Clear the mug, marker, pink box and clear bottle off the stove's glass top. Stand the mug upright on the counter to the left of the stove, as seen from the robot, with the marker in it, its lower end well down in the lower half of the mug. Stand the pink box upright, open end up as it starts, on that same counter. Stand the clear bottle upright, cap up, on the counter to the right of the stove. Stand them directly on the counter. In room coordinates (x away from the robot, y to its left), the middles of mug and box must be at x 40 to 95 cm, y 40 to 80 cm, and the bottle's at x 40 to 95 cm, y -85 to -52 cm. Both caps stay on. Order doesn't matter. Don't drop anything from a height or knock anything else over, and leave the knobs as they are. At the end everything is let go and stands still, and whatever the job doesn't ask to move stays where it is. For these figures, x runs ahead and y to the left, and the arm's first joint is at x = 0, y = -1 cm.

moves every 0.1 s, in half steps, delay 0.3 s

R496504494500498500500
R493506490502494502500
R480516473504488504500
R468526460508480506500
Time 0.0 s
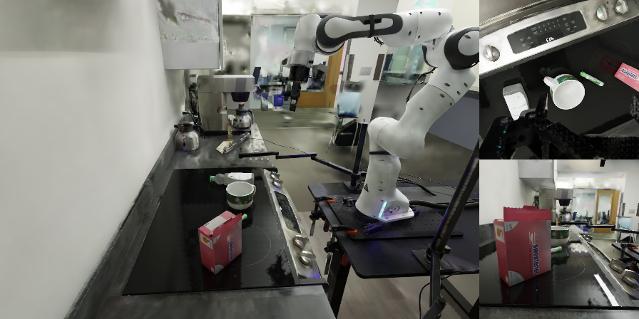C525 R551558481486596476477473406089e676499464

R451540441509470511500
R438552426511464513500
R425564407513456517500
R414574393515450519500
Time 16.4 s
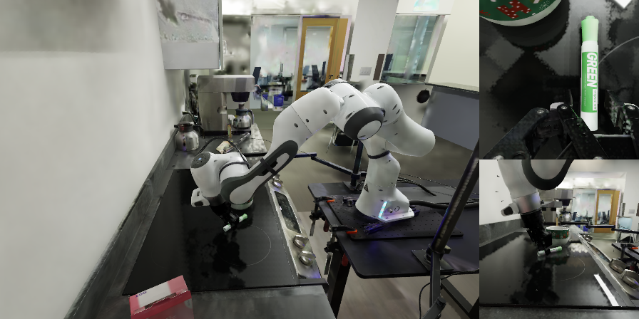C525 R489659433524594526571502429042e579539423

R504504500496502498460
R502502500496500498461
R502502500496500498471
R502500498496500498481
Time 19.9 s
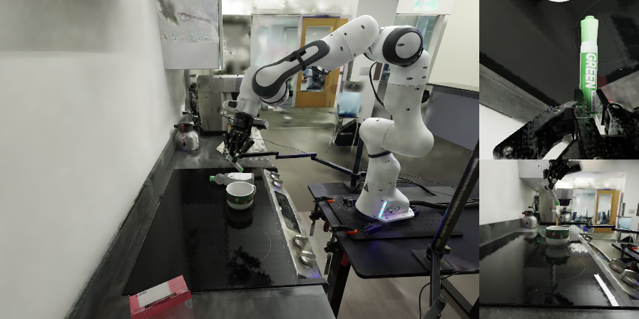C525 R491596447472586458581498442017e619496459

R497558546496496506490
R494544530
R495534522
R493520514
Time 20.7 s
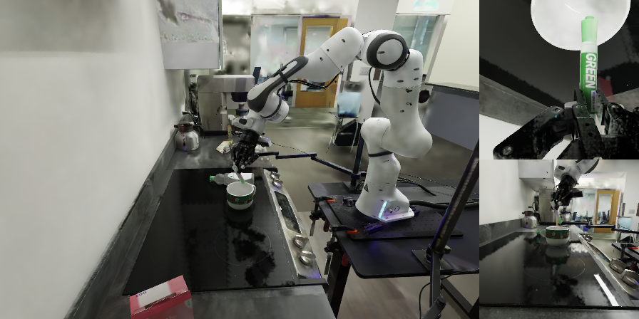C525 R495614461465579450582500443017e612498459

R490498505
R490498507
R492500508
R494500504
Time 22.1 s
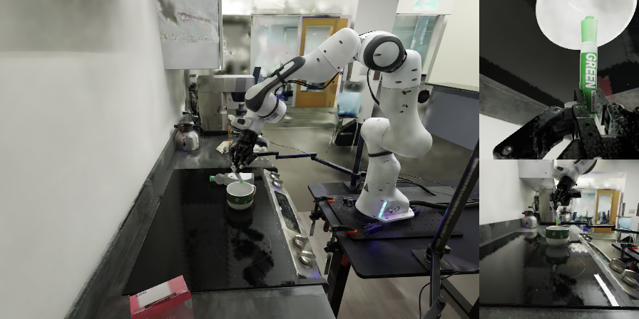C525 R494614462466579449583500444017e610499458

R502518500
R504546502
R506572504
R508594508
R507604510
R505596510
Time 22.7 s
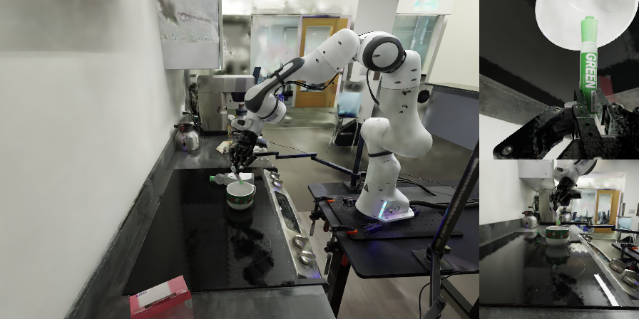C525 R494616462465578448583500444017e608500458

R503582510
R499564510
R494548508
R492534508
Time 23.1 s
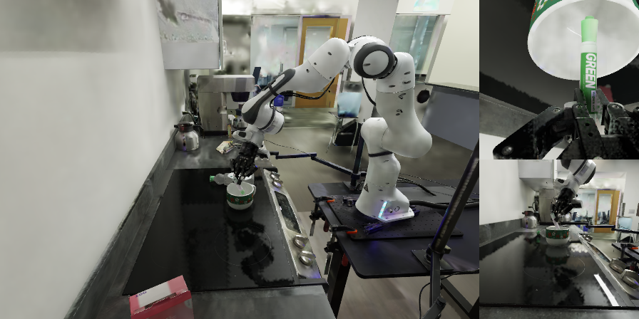C525 R496631462466579448583499444017e601504455

R492526506
R492518506502500502521
R494514504502500502521
R494510504502500502521
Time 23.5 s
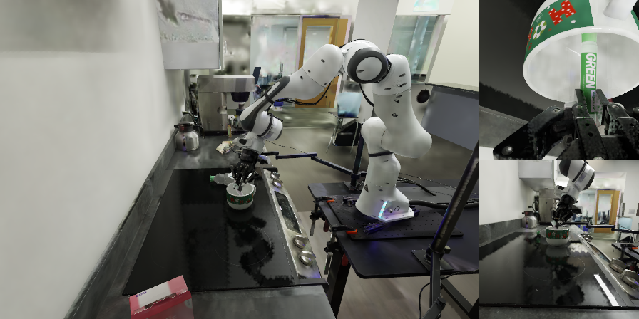C525 R496636463466579449583499444017e597507454

R494508504502500500513
R496508506
R496508506
R498508506
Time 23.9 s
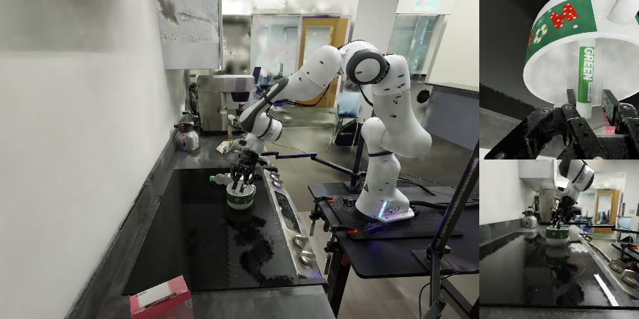C525 R495637463466579449583500444038e596508454

R498508506
R500504504
hold
hold
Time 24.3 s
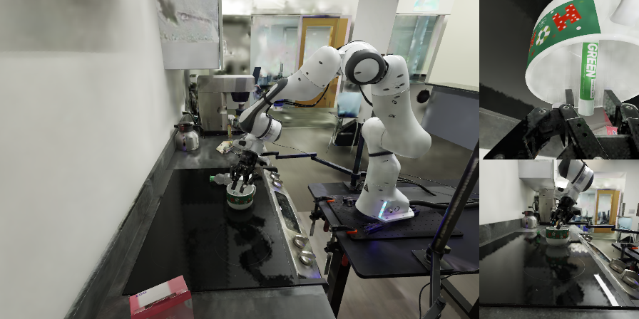C525 R495638463466579449583500444038e595508455

hold
hold
R506490506
R509482511
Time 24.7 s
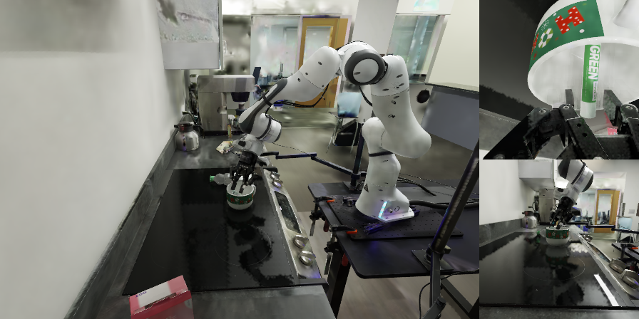C525 R495639463465579449583500443038e595508455

R506468526502498498500
R506454538506496494500
R487450553517488487500
R470452562525482481500
R457472552527480480500
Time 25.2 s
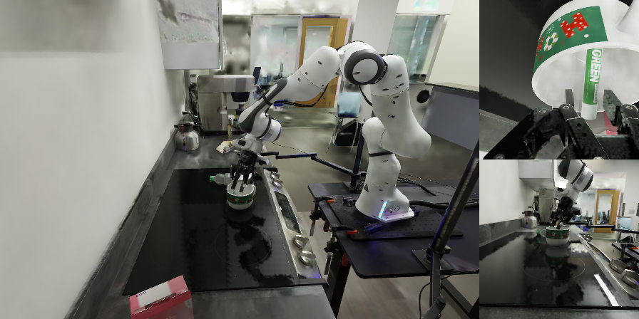C525 R495638466467581451584501445038e595508455

R454500541527480480500
R463538518519486481500
R472566500513492483500
R483574489507498486500
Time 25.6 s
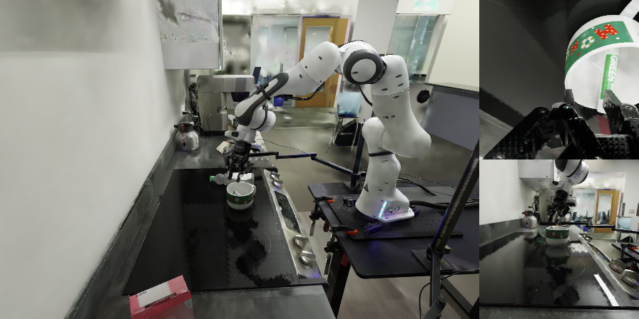C525 R489631476477589461589504455038e594509456

R489570481503500490500
R491550481500502494500
R487530485
R486514491
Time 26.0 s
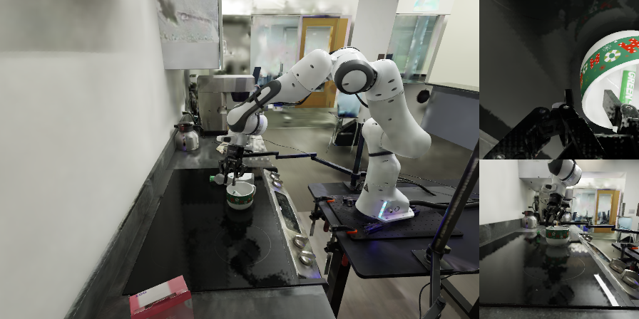C525 R487641476484593466592501460038e587515454

R488504493498506500500
R492500496498506500500
R492498496498506500500
R494500496498506500462
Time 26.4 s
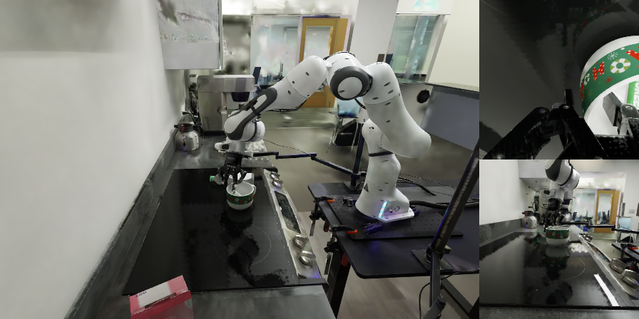C525 R486645475486593467592500461038e585518452

R494500496498506500462
R494500496496506500464
R496500496498506500475
R496500496498504500484
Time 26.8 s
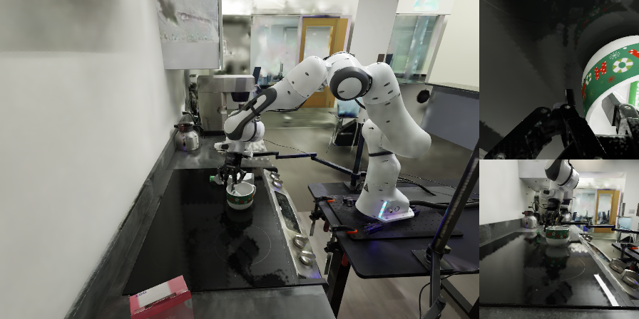C525 R486645475486593467592500461031e584518452

R498500498498502500493
R500500498500502500493
R500500498500500500493
hold
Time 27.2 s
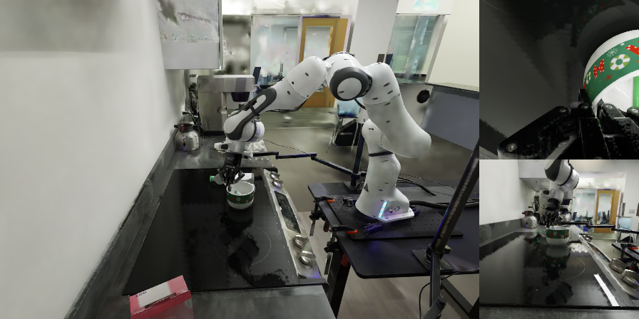C525 R485645474485593466591500459007e584518452

hold
R500490498
R500482498
R500460496
R500440494
R500432470
R503428448
R507438408
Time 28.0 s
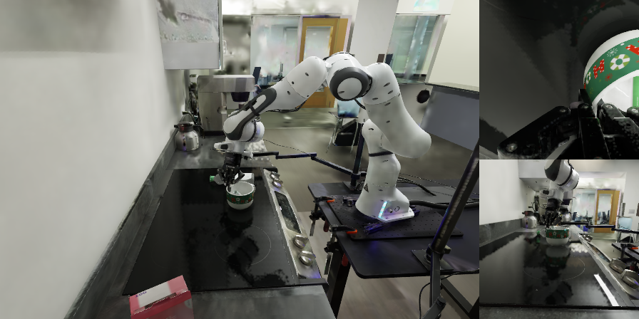C525 R484644474485593466591500458007e585518452

R511452380
R515464355
R515472341500500500493
R516474337
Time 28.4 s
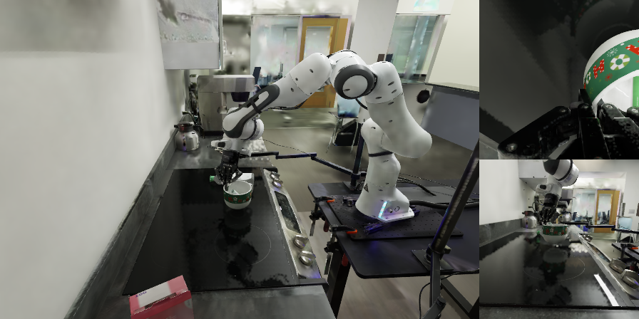C525 R482639465484593466591500458007e586516449

R515472339
R515470343
R513470346500502500493
R509470346
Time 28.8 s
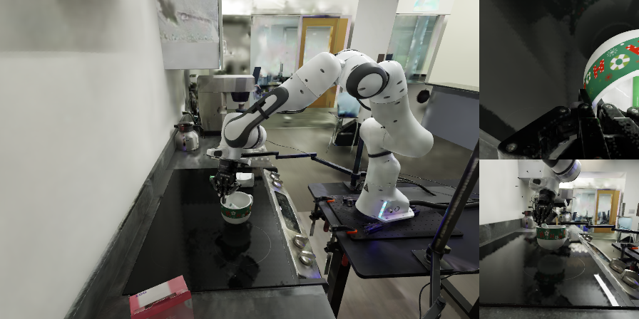C525 R481639437485593466591500458007e590515441

R503468346
R497470346
R489476345
R485482345502502502493
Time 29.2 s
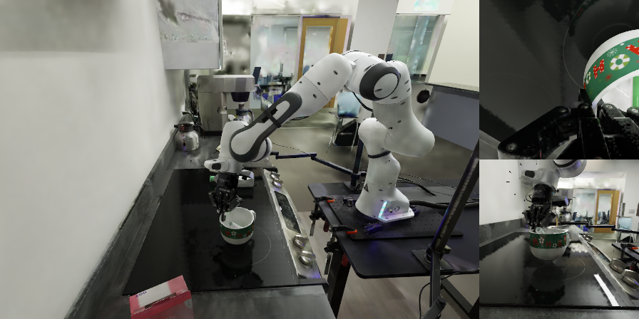C525 R482639414485593466590499457007e592516434

R481488345
R477490344
R475490342
R473488346
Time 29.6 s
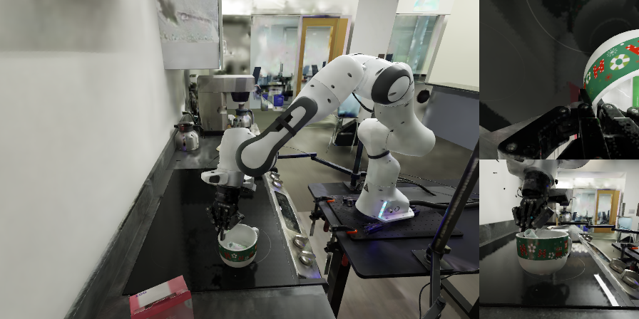C525 R483638385485593465590498456007e593519426

R471488352
R471492372
R472498390
R474510424
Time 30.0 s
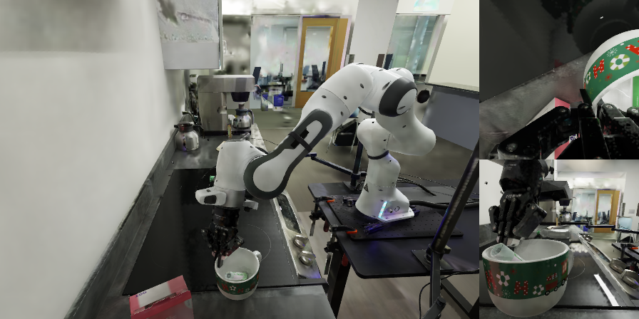C525 R483638364485593465590498456007e593525418

R477520449
R479522475
R482520491
R484512497
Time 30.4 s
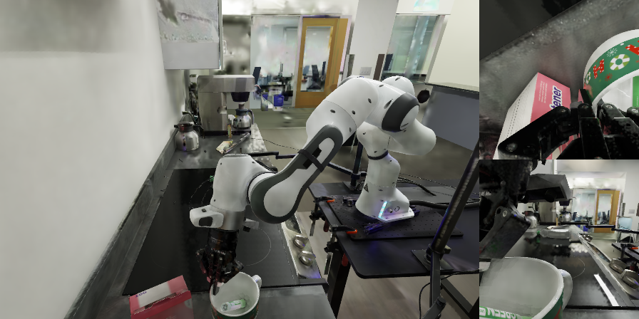C525 R481642346484593466589499455007e591534411

R486502499
R488500501
R490502503
R490502503
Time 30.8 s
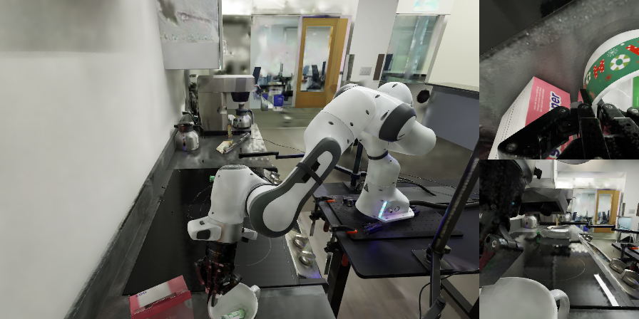C525 R481647344484593467589499455007e589538410

R492502504
R492502504
R492502504
R492502504
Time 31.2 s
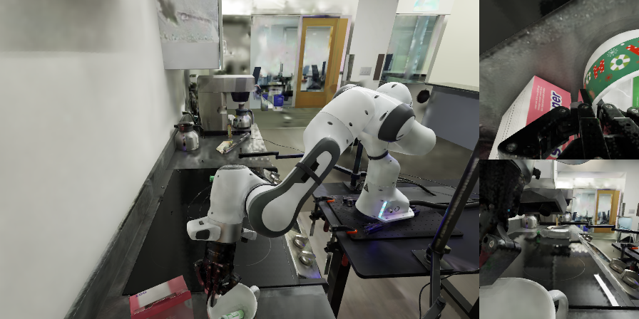C525 R480647344484593466589499455007e589538410

R492502504
R494502504
R496502504
R498502504
R500502504
R500502504
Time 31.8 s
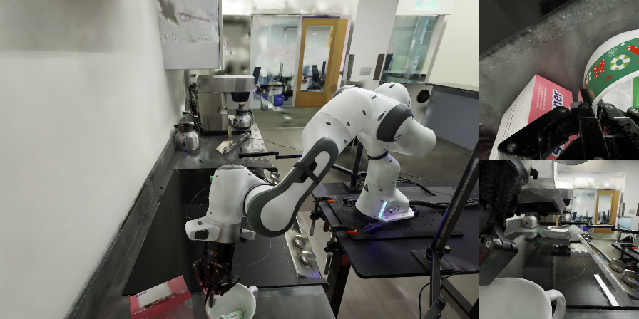C525 R479647344484593466590499456007e588539410

R500502504502502500527
R500500504502502500527
R500500504502502500526
R500496502500500502516
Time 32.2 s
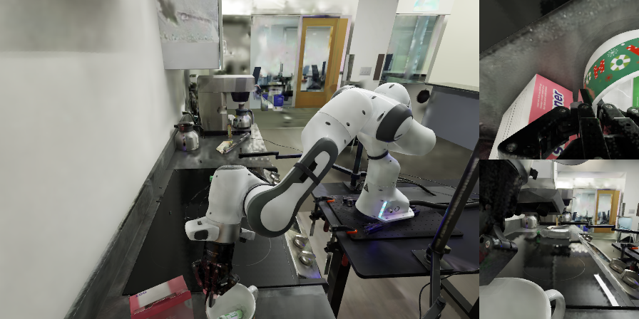C525 R479647344484593466590499456008e588539410

R502484504500500502507
R504476506
R511448517
R518422529
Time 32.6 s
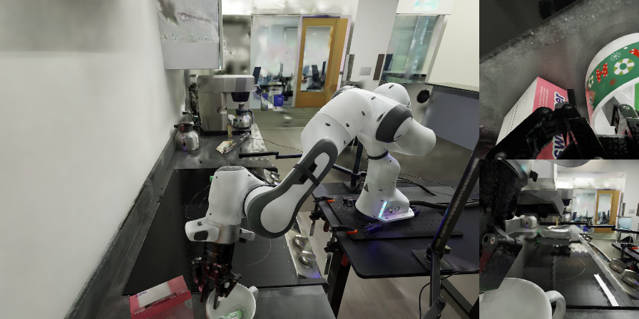C525 R479647344483593467590500455034e588539410

R525408556
R535408582500502496500
R543428627504506492500
R545448661507510488500
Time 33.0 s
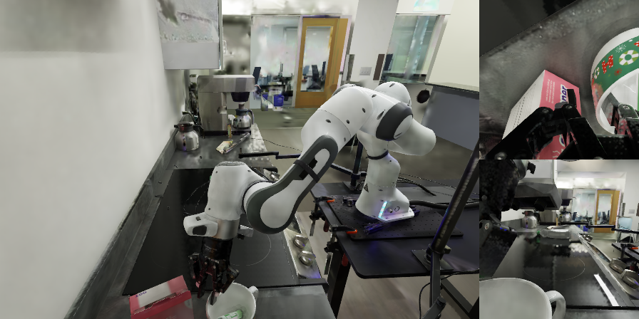C525 R477643346481592467589502455034e589537412

R547466685511518485500
R549478695513524483500
R553482695515532479500
R553482691515540477500
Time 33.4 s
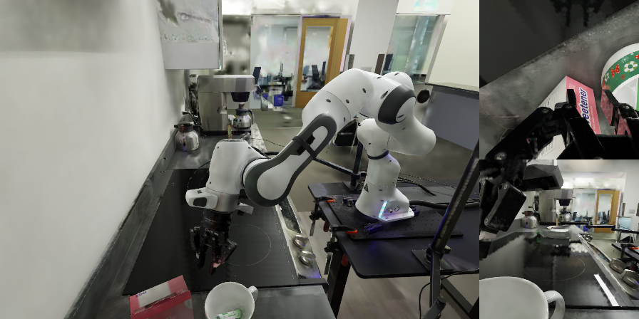C525 R475633362479593470587503450034e592527417

R551482687515542475500
R549482683516544473500
R548482681514546473500
R544484681512546473500
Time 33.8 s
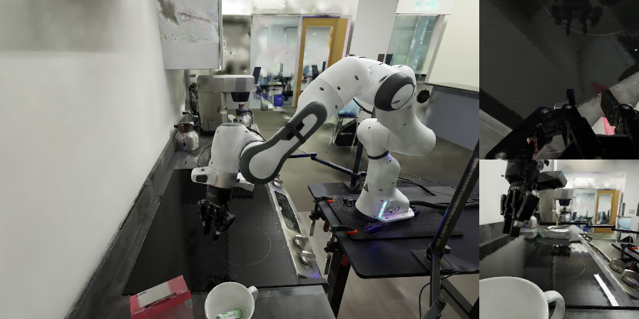C525 R476632392481597483577504436034e593520424

R542484679510546473500
R540484679508546470500
R536484676508548470500
R528482674506548470500
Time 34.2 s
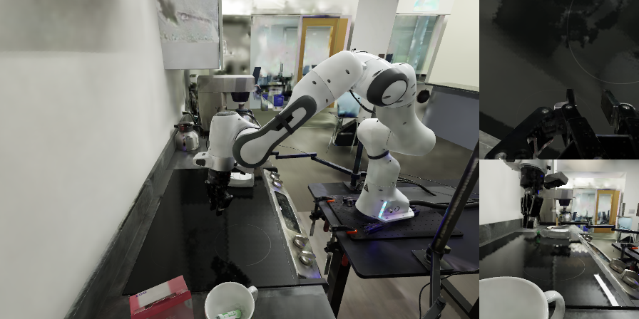C525 R477631422489599496560504420034e593517429

R520484671506546470500
R514490671506546470500
R508494671506546470540
R506496671506546468540
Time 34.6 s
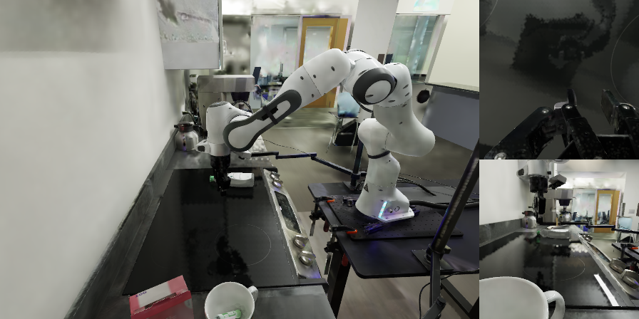C525 R481629454504600503536501407034e588518437

R502496670504544470540
R500496670502540472540
R497496660499532476533
R493494648499524480524
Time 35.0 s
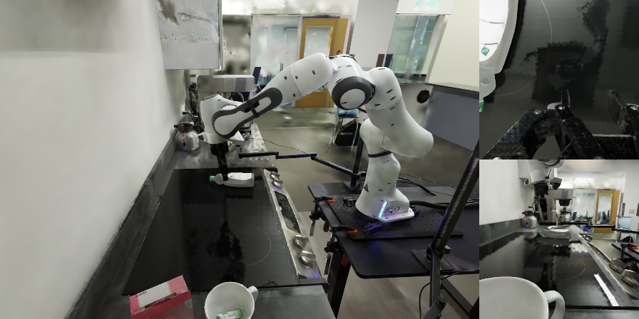C525 R483628483518598503513500401055e580524447

R493504616497514488514
R491512588494508492505
R495528544494504494500
R499540514492500496500
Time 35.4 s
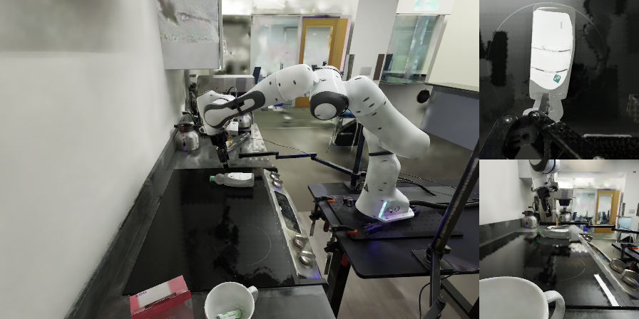C525 R484627510527596502498503400089e572535459

R500538492492498498500
R501532480490498499500
R497516480492498502500
R493504484492498504500
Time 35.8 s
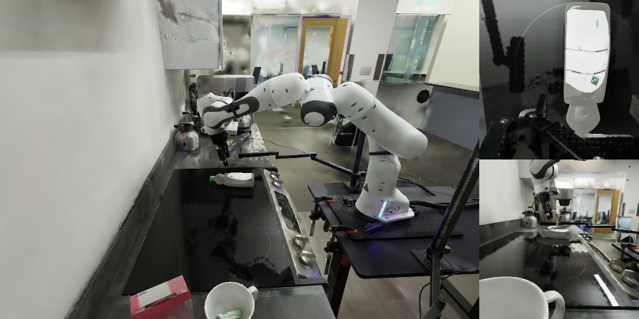C525 R484632519530595502495504400089e569541465

R493496484492498504500
R493494484492498504500
R493494484492498504500
R495496484492498504500
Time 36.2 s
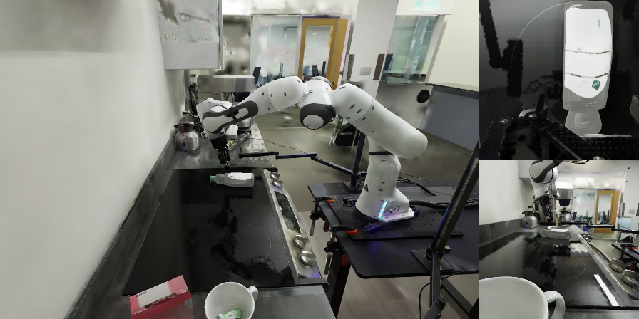C525 R485636518531595502496504400089e568543465

R497496486492498504500
R499496490494500502500
R502494494
R502494498
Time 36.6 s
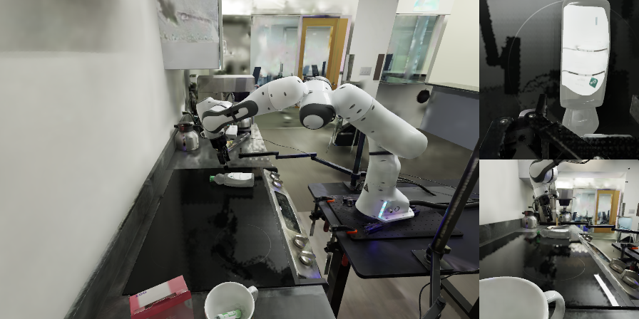C525 R484636517530595501496502400089e568543465

R504494498
R504494498
R504494498
R504496496
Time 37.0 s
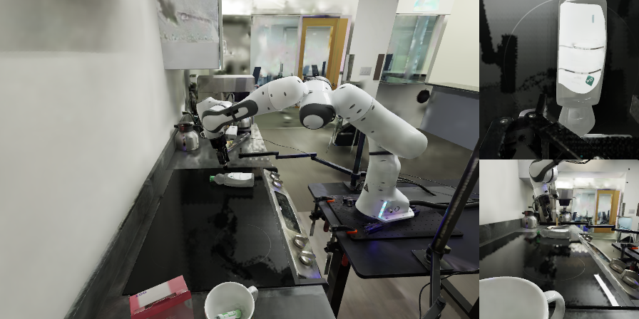C525 R484636516529596500496501400089e568543465

R504498496
R504500496
R504500498
hold
hold
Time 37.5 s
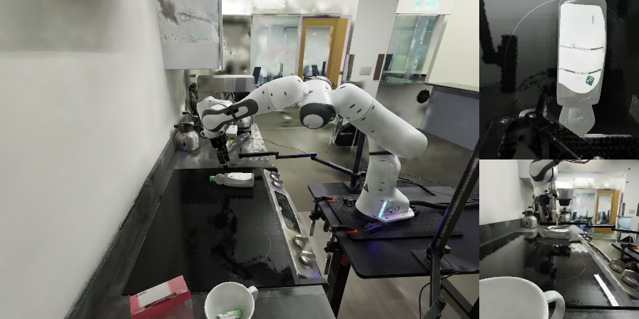C525 R484635516529596499496500400089e568543465

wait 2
R504510500
R506520500
R512546503500504500500
R516572505
R516588507502506502500
R512596509504504502500
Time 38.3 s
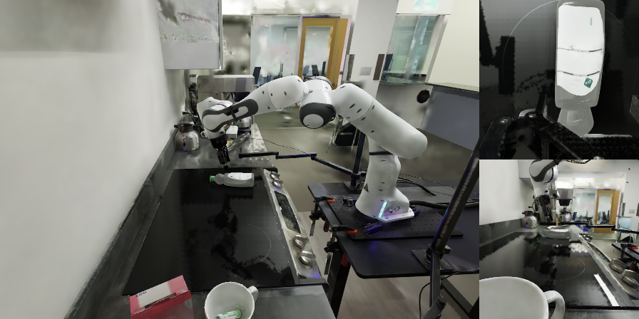C525 R485637516531595498496499400089e568543465

R508588508504502504500
R503578510506502504500
R499558510506502504500
R497544512506500504500
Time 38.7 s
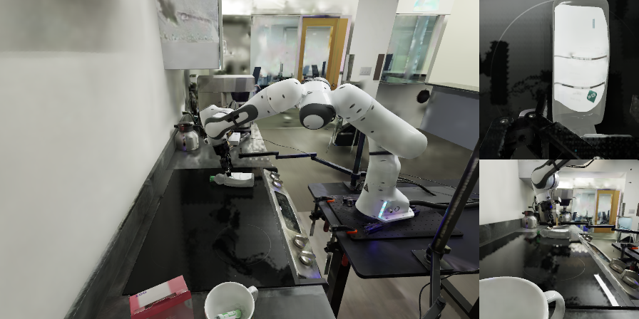C525 R488646515531595496494498400089e568544465

R493530512506500504500
R493522512506500504500
R491520512506500504500
R491520512506500504500
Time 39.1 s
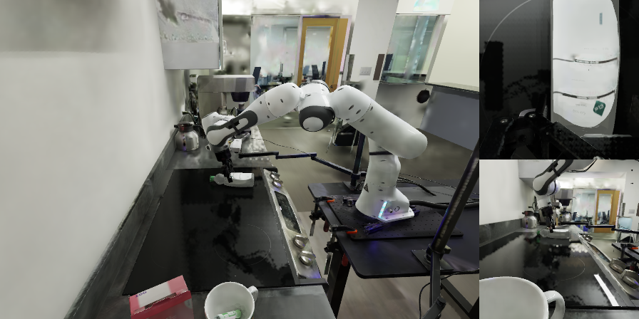C525 R490653515531595496493498400089e567545465

R491518512506500504460
R491518512506500502460
R495516510504500502460
R496512506504500500460
